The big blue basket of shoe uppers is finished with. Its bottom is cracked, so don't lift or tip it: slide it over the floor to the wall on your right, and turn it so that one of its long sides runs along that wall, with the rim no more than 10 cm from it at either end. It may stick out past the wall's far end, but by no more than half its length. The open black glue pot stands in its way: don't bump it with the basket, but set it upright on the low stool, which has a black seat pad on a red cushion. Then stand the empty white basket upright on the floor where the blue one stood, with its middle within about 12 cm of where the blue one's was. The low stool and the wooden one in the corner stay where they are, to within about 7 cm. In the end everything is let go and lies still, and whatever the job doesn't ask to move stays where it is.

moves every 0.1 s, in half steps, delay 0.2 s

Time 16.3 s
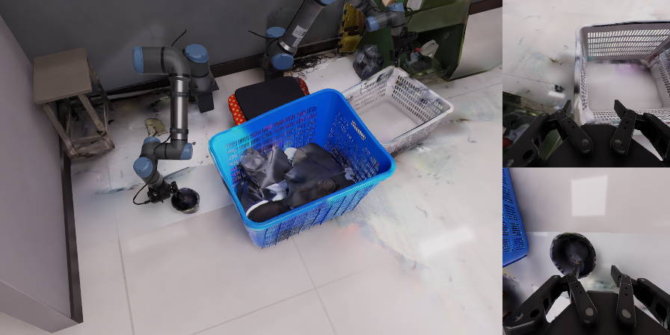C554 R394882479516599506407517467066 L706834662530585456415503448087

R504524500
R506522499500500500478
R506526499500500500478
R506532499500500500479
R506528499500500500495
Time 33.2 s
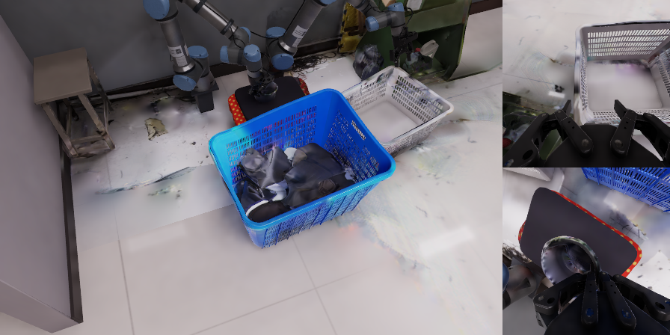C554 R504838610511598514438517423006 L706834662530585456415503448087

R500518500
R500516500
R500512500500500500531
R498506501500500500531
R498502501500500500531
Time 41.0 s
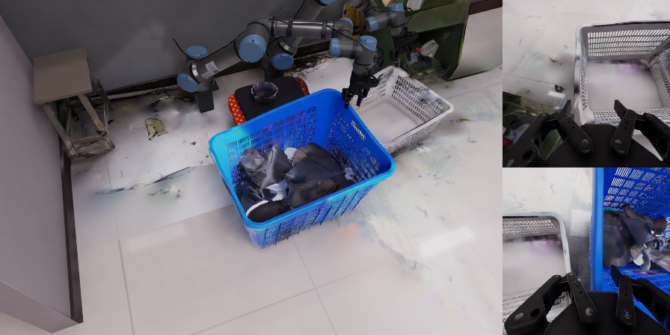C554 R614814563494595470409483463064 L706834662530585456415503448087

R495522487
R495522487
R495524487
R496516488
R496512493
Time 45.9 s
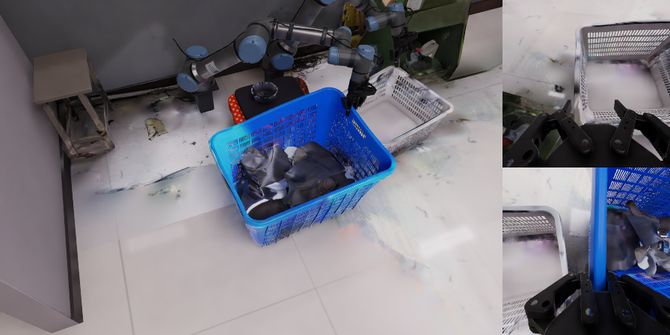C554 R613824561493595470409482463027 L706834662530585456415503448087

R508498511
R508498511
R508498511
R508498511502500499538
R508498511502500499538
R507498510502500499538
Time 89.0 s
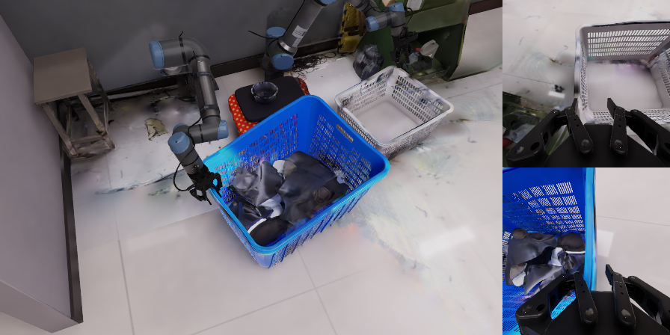C554 R457823443537588471419515443046 L706834662530585456415503448063

R500500500
R504502503
hold
hold
R500496500
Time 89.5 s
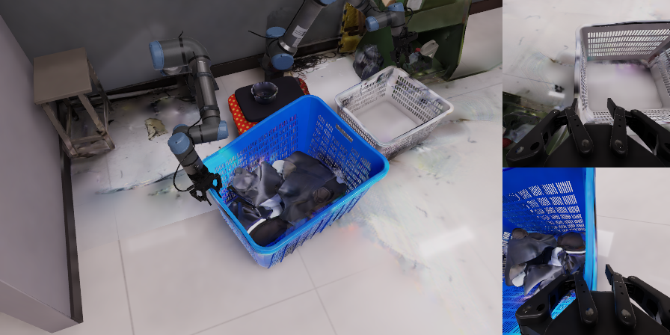C554 R457824443537588471419515444045 L706834662530585456415503448063

R500496500
R500496500 L497498486
L491492444500500504500
L480482384500500509500
L462468325501502515500
L439456277500502518500
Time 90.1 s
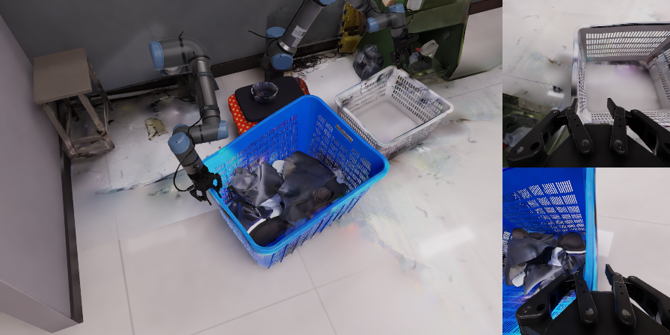C554 R457823443537588471419515444045 L705834656529585456415502448063

L410448242501502520500
L376442222504500520500
L411460318504500512500
L392458320504500512500
L355450298505500513500
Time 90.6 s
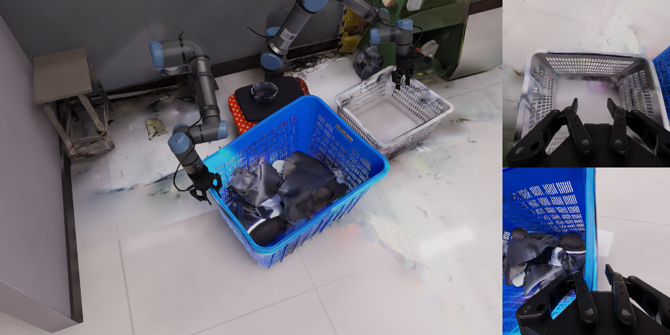C554 R457823443537588471419515443045 L687824603516589457415490448063

L369454320506500511500
L360454341505498509500
L332450335506498508500
L349454354505500509500
L356458381505500506500
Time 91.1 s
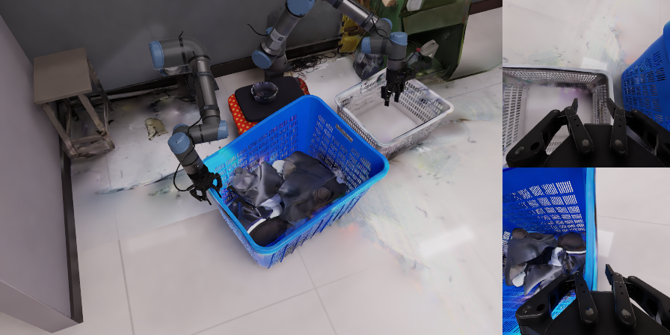C554 R457823443537588471419515443045 L658815564508592461416485447063

L346458391503498505500
L304448368505498504500
L350458412504498503500
L405472448
L458486479
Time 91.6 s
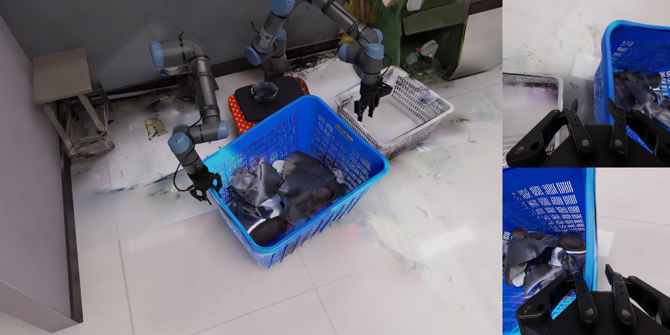C554 R457823443537588471419515443045 L620805535504593464418483446063

L491494496
hold
hold
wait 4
L500510496501500502490
L500522491501500502490
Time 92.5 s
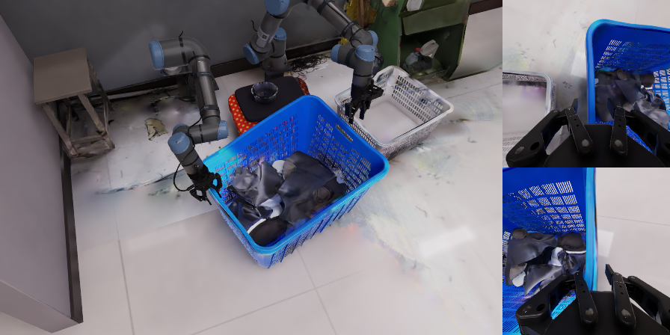C554 R457823443537588471419515443045 L611803530504594465418483446063

R500498500 L501534488501498502490
L500536487
R501498502 L499538489
L498538488
L499538489
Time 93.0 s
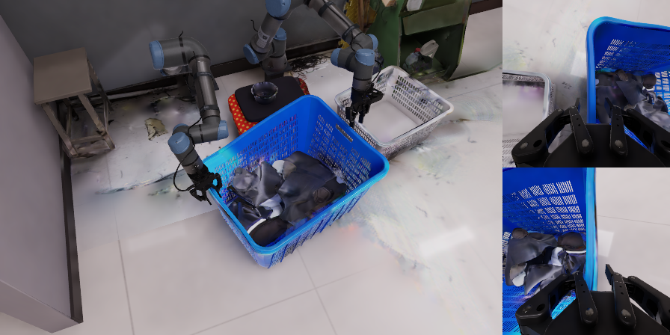C554 R457823444537588471419515443045 L612807528504594465418483445053

L499534489
R500498500499502503500 L498530492500500500491
R502498499 L498530492500500500491
L498528492500500500491
L498528492
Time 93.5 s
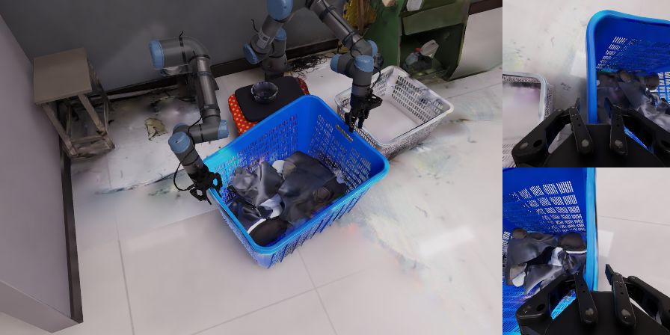C554 R457823444536588470419515444045 L612813526504594465418483445049

L496524493
L497524495
R500500500 L497522495
L497520495
L497518495
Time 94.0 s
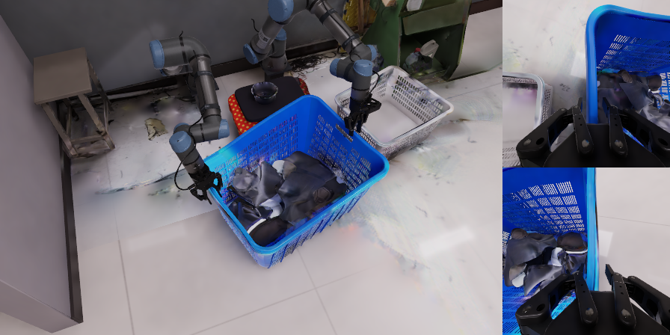C554 R457823444536588470418514444045 L612817524504593465418483445044

L498518496
L498516496
L498516496
L498516496
L498514496
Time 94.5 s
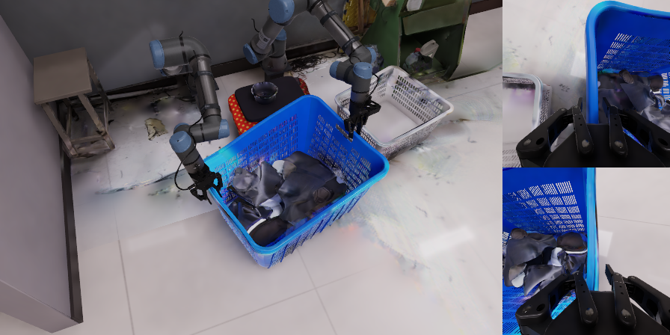C554 R457823444536589470418514444045 L612819523504593465418483445044

L496512497
L496512497
L498512496
L499514498
L499514498
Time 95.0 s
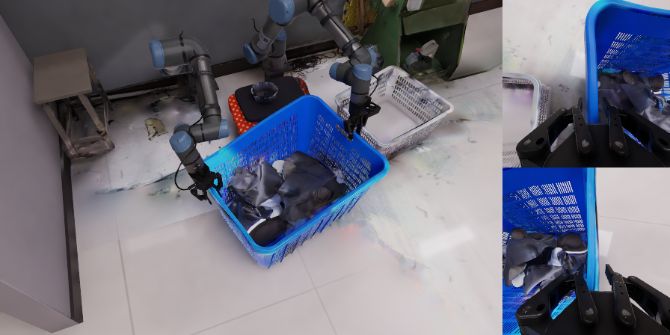C554 R457823444536589470418514444045 L612820523504593465418483445044

L499512498
R501498502 L496512497
L496512497
L496512497
L499514498
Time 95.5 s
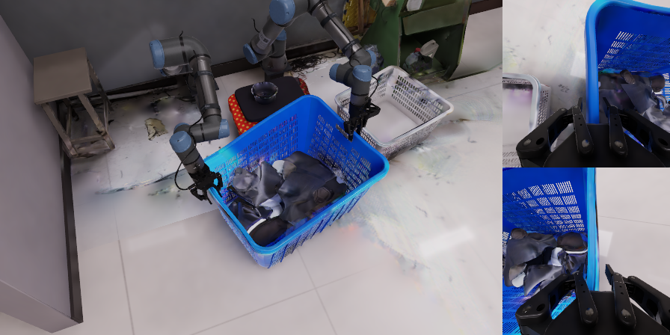C554 R457823444536589470418514444045 L612822522504593465418483445044

L499512498
L497510499
L497508499
L497506499
L498506501
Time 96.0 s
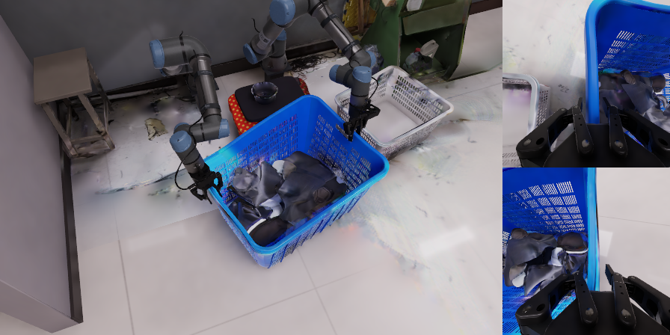C554 R457822444536589470418514444045 L612823522504594465418483445044

L498506501
L498506501
L500504500
hold
hold
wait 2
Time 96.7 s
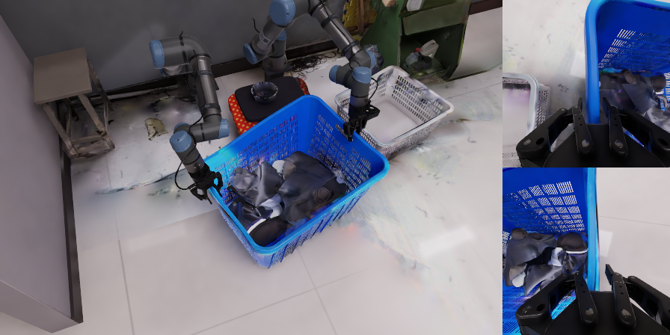C554 R457822444536589470418514444045 L612824522504594465418483445044

R497500499 L497500499
R496500497 L496500497
R493500495 L495500496
R490502494 L495500496
R488506495 L493498495
R489506497 L493498495
R487504498 L490498494
R486504499 L489498492
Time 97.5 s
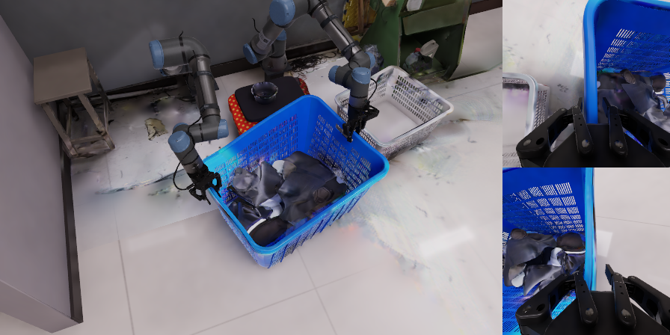C554 R456822443536588470418514444045 L611824522504594465418483445044

R483504498 L487498493
R485506497 L487498493
R483506498 L485498492
R483506498 L485498492
R481506499 L485500492
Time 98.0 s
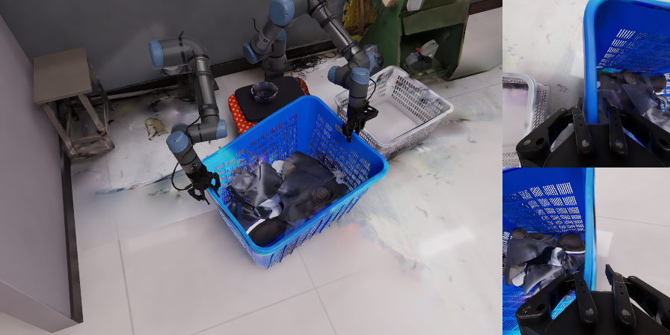C554 R455822443536588470419514444045 L610824521504594465418483445044

R483506498 L485498492499504503500
R481506499501504502500 L485498492
R483506498 L485498492
R484508499 L487500493
R482506500 L485500492
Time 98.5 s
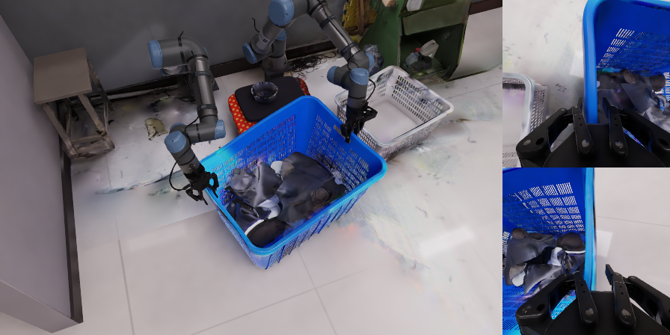C554 R453822443536588470418514444045 L608824520503594465418483445044

R479506500 L485500492
R479506500 L483500493
R481506499 L485500492
R481506499 L485500492
R481506499 L485500492
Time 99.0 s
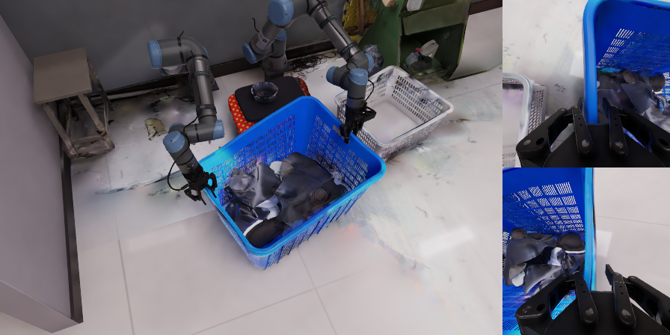C554 R451822443536588470418514445045 L607823519503594465418483446044

R481506499 L485498492
R484506499 L485498492
R484506499 L485498492
R484506499 L486500494500502500500
R481506499 L485500492
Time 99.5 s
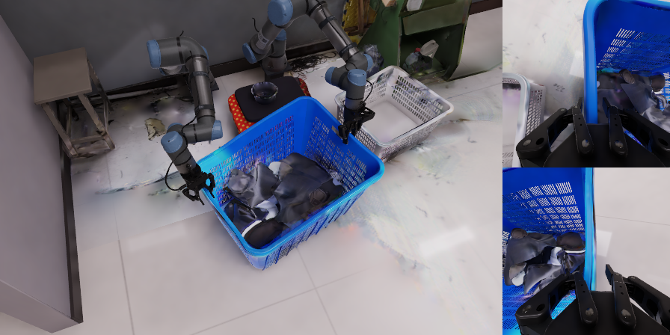C554 R449822442536588470418514445045 L606824519503594465418483446044

R481506499 L485500492
R481506499 L485498492
R486506499 L487498493
R486506499500502500500 L488498495
R486506499 L488498495
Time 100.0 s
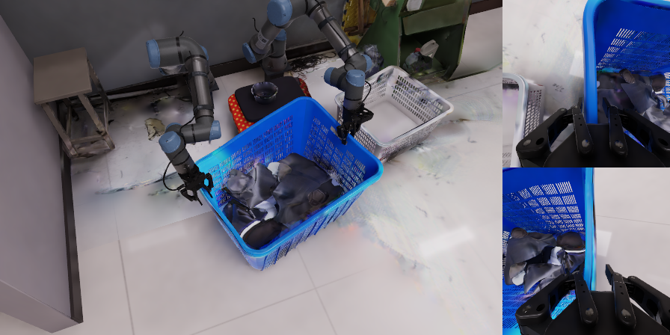C554 R448822442536588470418514445045 L604824518503594466418483446044

R486506499 L488498495
R486506499 L487498493
R487506500 L487498493498504501500
R484506499 L486498494
R484506499 L486500494
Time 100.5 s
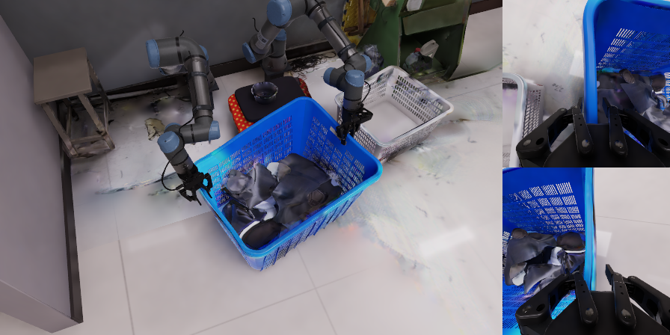C554 R447822442536588469418514445045 L603824518503594466418483446044

R484506499 L486500494
R484506499501504502500 L486498494
R486506499 L486498494
R486506499 L486498494
R487506500 L488498495
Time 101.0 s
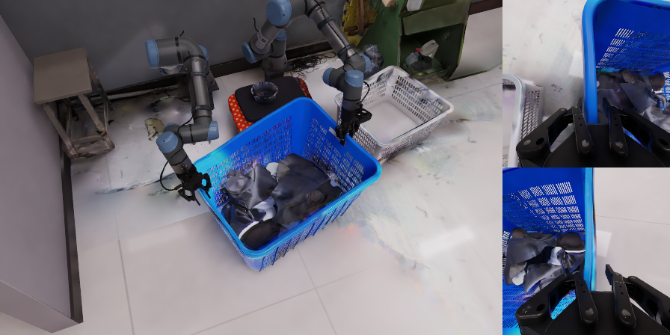C554 R445822442536588469417514445045 L602824517503594465417483447044

R487506500 L488498495
R487506500 L488498495
R487506500 L488498495
R489506501 L488498495
R491506500 L491498496
R491506500 L491498496
R491506500 L491498496
R489506501 L491498496
R489506501 L491498496
R491506500 L491498496
R491506500 L491498496
R491506500 L491498496
R491506500 L491498496
R491506500 L491498496
R489506501 L491498496
R489506501 L491498496
R489506501 L488498495
R487506500 L488498495
R484506499 L486498494
R482506500501498502500 L485498492
R481504499 L483498493500500500500
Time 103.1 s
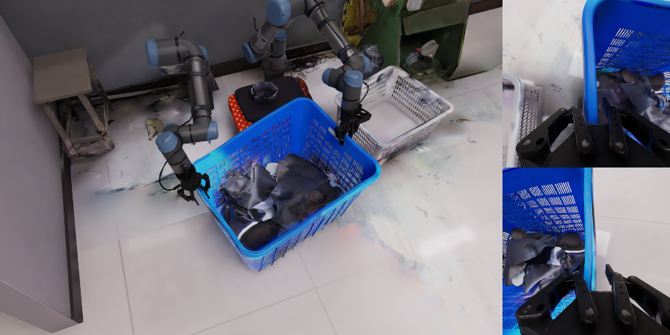C554 R444822442535588469417514446045 L601824517503594465417483447044

R481504499 L483498493
R482506496 L483498493
R480506497 L482498491499500503500
R480506497 L482498491
R478506498 L482498491
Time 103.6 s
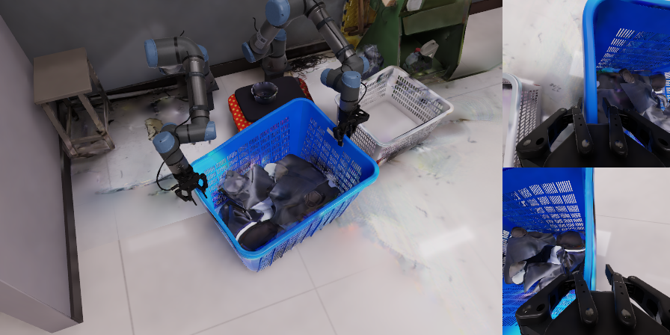C554 R442822442536588469418514445045 L599824516504594466417483446044

R481506499 L482498491
R481506499 L482498491
R481506499 L482498491
R478506498 L482498491
R480508497 L482498491
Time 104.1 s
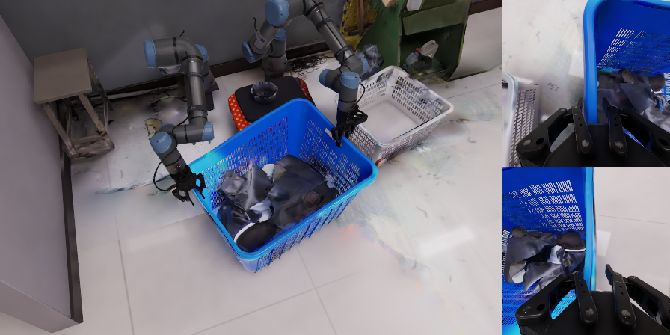C554 R439821442536588469418514445045 L597824515503594466418483446044

R480508497 L482498491
R481508499 L482498491
R479508500 L481498490
R479508500 L482498491
R478506498 L482498491
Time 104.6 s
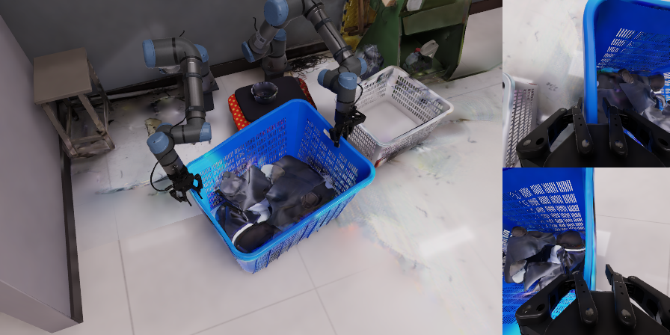C554 R437821441536588469418514445045 L595823514503594466418483446044

R500500500 L500500500
L500500500
L514500506
L510500506
L508498503
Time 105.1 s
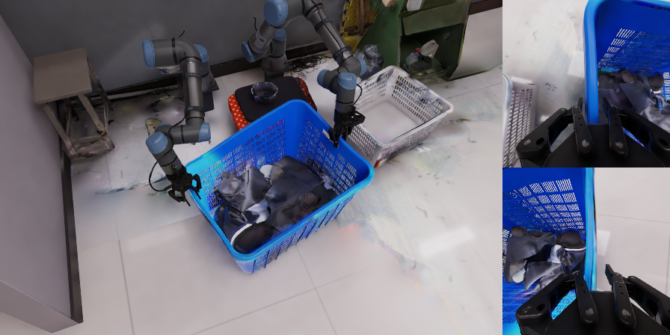C554 R436822441535589469417514445045 L594824514502594465417482447044

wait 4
R500500500499498498500 L497498499
R498502501 L496498497
L496498497502498499500
R496506500499500498500 L495498496
R497504499 L495500498
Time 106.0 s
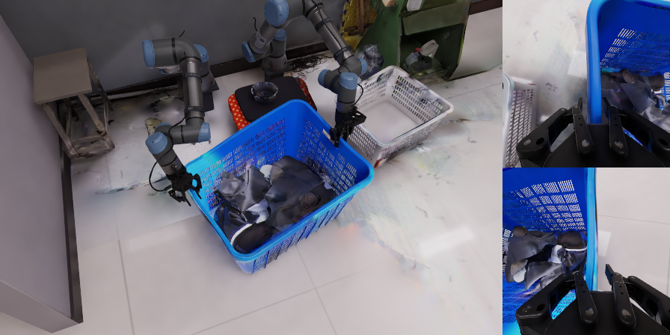C554 R436822441536588469418514444045 L595824514502594465417482447044

R498504501496500497500 L495502498
R498504501 L496502497
hold
hold
hold
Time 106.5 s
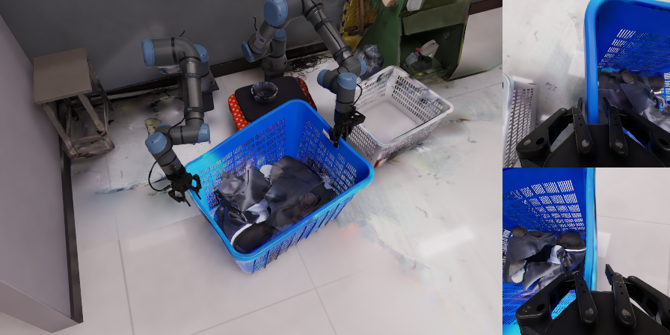C554 R435822441537587468418514444045 L594823513503594466418483446044

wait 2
L498500501
R499500498
R497500499 L497500499
R495500498 L497500499
R493504499 L495500498
R490504498499502498500 L492500497
R487504498 L491500496
R483504498 L488500495
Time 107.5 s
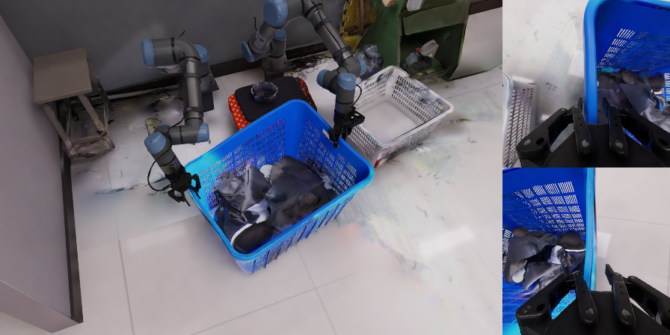C554 R435822441537587468418514444045 L594823513503594466418483446044

R481504499 L486500494
R480504497 L486500494
R480504497 L486500494
R483506498 L486500494
R481506499 L486500494
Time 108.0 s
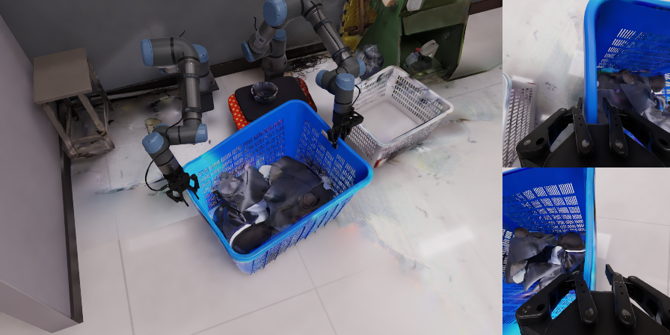C554 R434822441538586467418515444045 L593823513503594466418483445044

R483506498 L487500493
R481506499 L486500494
R483506498 L488500495
R481508499 L486500494
R481508499 L486500494498502501500
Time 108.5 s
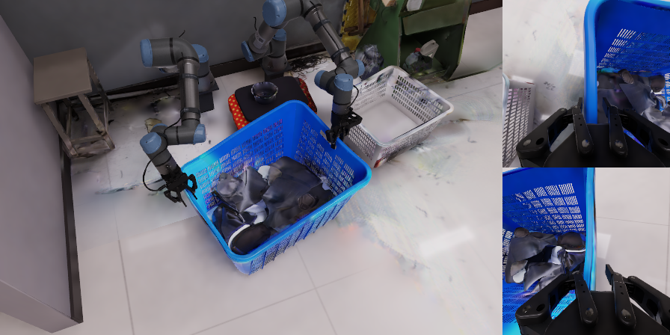C554 R432821441538586467418515444045 L591823512504594466418484445044

R481508499 L486500494
R481508499 L486500494
R480508497 L486500494
R480508497 L484500495
R481508499 L486500496
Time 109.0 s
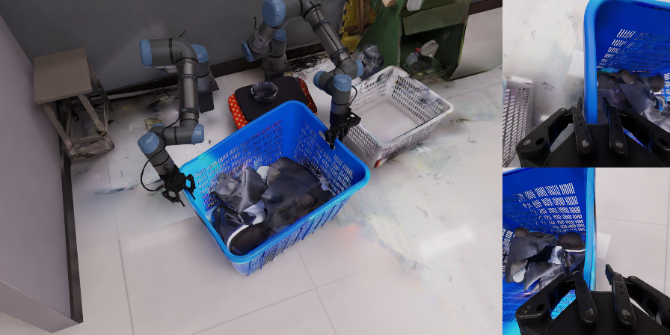C554 R430821440538586467418515444045 L590823511503594466418483446044

R481508499 L486500496
R481508499 L486500496
R479510500 L486500494
R479510500 L486500494
R479510500 L486500494
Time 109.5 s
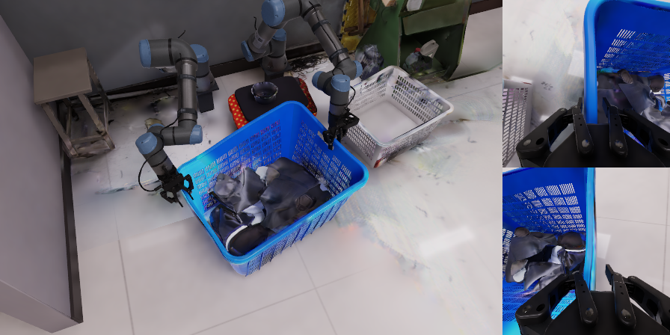C554 R428821440538586467418515444046 L588823511503594466418483446044

R500500500500500500500 L500500500
R500500500 L500500500500500500500
R514500501 L514500504
R513500502 L511500503
R510500502 L508500503
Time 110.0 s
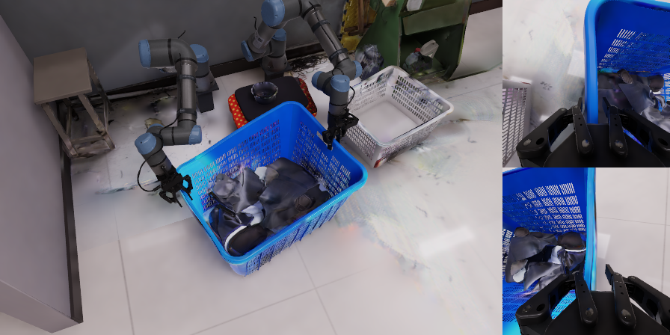C554 R427821440538586467418515444045 L587823510503594466418483446044

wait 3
L497500499
R500498500497502499500
L496500497
R499500498496502497500 L494500497498502501500
L493500495
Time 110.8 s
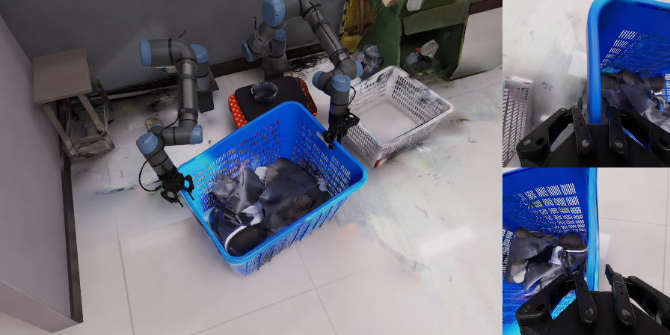C554 R429821440538586466418514445045 L588823511504594466418483446044

R498500496496502497500 L494502497
R495506498496502497500
R494504497494504497500
R495500498494502497500
hold
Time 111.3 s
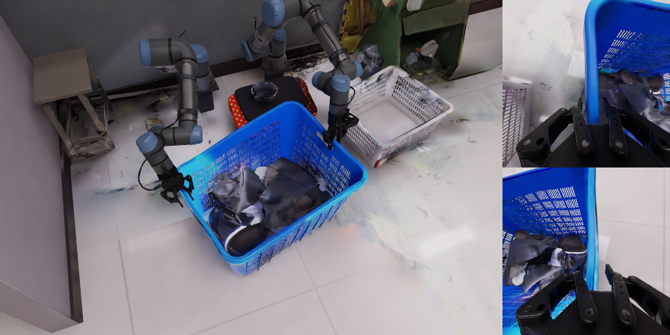C554 R428821440539584463418514445045 L587823510503594465417483447044

hold
hold
hold
L499500498
R497500499
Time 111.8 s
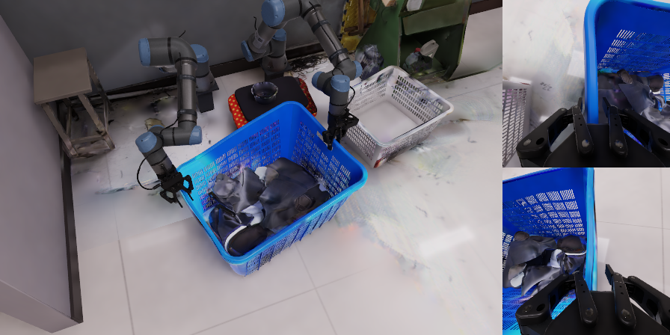C554 R428822439540583462417514445045 L587824510503594465417483447044

L497498499
R496500497 L497498499
R495500498 L495498498
R492500497 L494498497
R492504497 L491498496
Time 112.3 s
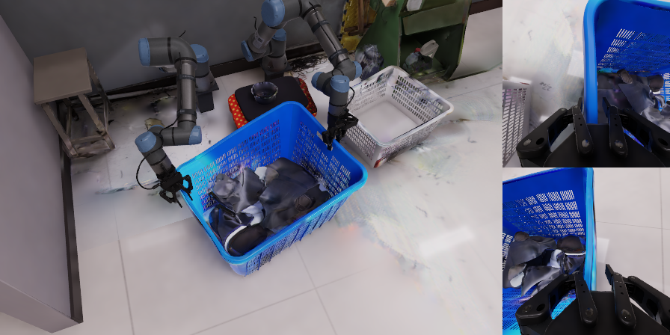C554 R428821439540583461417514445045 L587824510503594465417483446044

R488504495 L488498495
R486504496 L486498496
R485504497 L486498494
R485506497 L486498496
R485506497 L484498495
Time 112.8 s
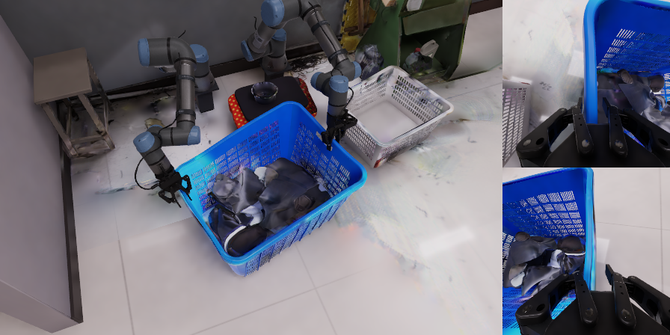C554 R427821439540583461418514445045 L586824510503594465418483446044

R485506497 L484498495
R485508497 L484498495
R485508497 L484498495
R485508497 L484498495
R485508497 L484498495
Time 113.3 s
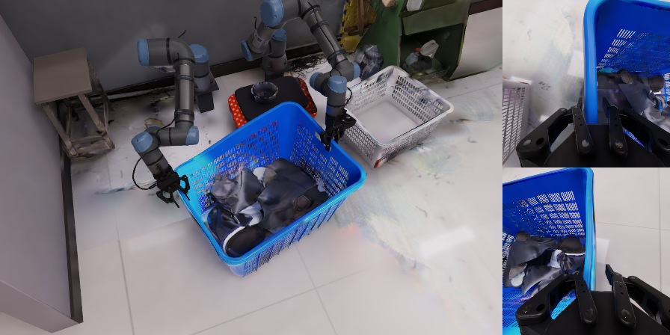C554 R425820439540583461418514445045 L585824509504594465418483446044

R485508497 L484498495
R485508497 L484498495
R483508498 L484498495
R483510498 L484498495
R486510499 L484498495
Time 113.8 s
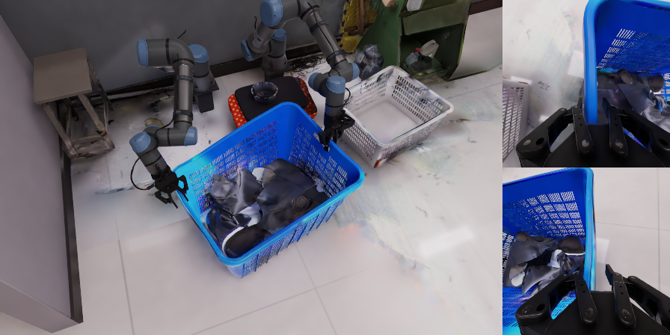C554 R423820438540583461418514445045 L583824509504594465418483446044

R486510499 L484498495
R483510498 L484498495
R483510498 L484498495
R485510497 L484498495
R485510497 L484498495
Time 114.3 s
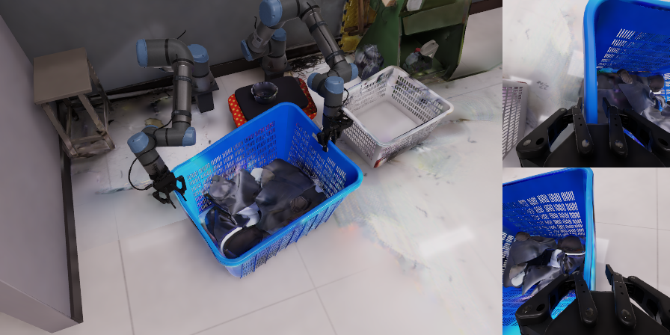C554 R421820438541583461418514445045 L581824508504594465418483446044

R483510498 L484498495
R484510499 L484498495
R484510499 L484498495
R485510497 L484498495
R483510498 L482498496
